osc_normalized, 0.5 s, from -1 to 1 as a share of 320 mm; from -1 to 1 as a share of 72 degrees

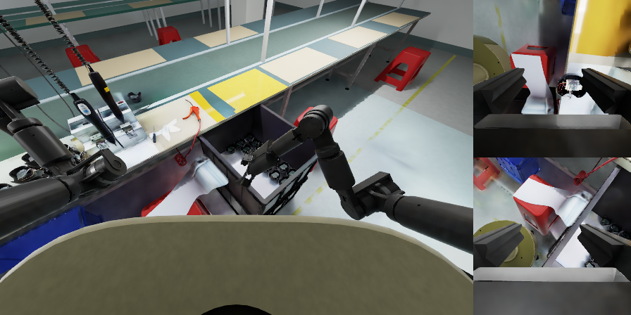R 448 -14 123, 12 49 -86, 97 -23 1, 78. L 442 602 119, 0 0 -100, 73 69 0, 78. Base. Camera 117 0 686, 59 0 -81, 0 -100 0

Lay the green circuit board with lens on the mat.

[0.000, 0.000, 0.000, 0.000, 0.000, 0.000, -1.00, 0.000, 0.000, 0.000, 0.000, 0.000, 0.000, -1.00, 0.071, 0.037, -0.036]
